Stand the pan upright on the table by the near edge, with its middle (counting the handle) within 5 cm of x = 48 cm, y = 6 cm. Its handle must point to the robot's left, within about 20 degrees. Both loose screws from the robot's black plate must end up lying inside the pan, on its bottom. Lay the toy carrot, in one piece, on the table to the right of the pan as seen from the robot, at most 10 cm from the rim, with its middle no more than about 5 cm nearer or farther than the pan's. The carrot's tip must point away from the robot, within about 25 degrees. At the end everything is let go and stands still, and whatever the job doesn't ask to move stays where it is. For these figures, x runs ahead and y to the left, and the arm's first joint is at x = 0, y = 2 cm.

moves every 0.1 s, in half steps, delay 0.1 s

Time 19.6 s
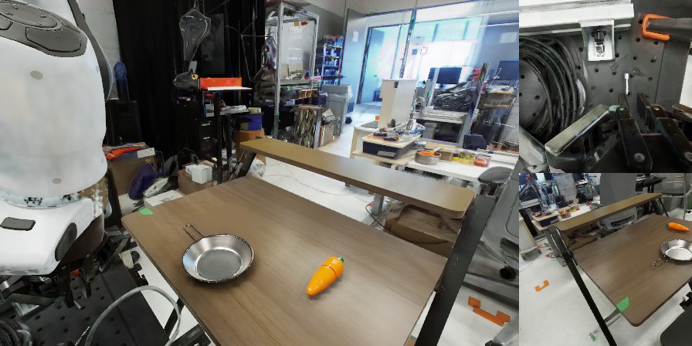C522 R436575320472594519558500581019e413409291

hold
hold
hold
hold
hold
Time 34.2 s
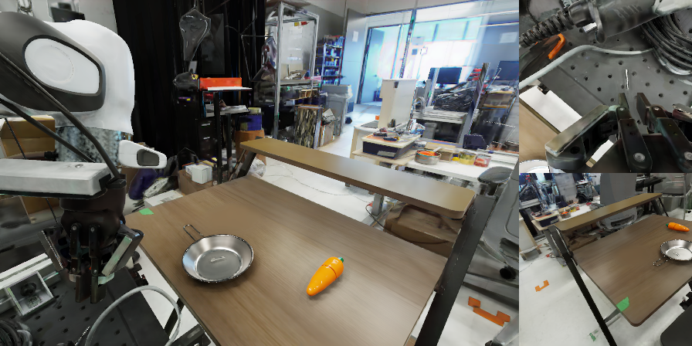C522 R442574314497593464400500508019e413409293

R508510498
R516506507
R517504509
R517504509
R516504507
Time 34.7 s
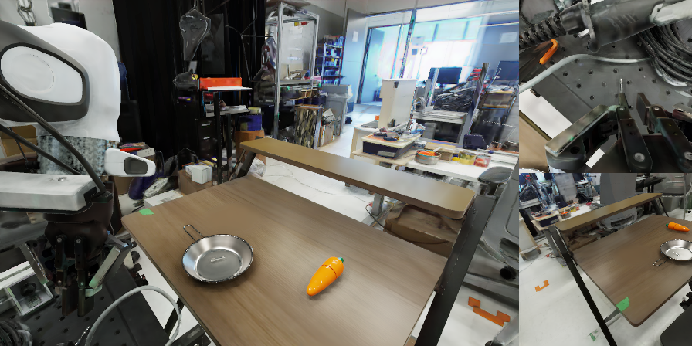C522 R441575313498594466400500506019e413409293

R516504507
R513504507
R510504506
R505504504
R501504502
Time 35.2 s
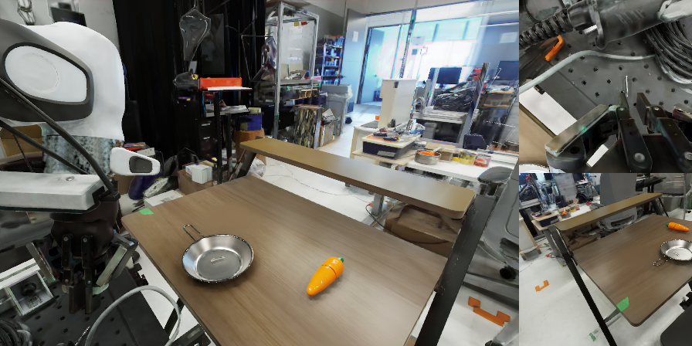C522 R443575314498594466400500505019e413409293

hold
hold
hold
hold
hold
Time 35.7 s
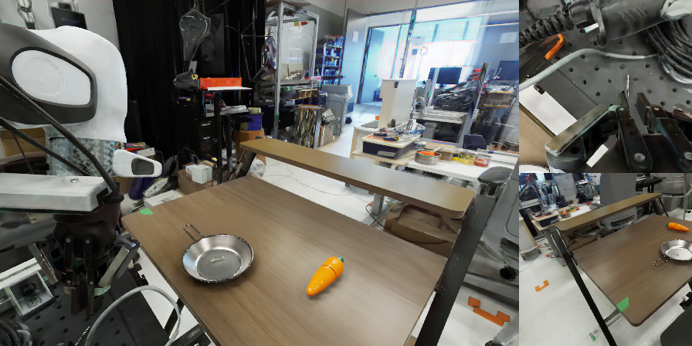C522 R443575314498594466400500505019e414410295

R498502492
R496508484
R496514477500498500500
R493518472
R493516474
R492516477
R492516482
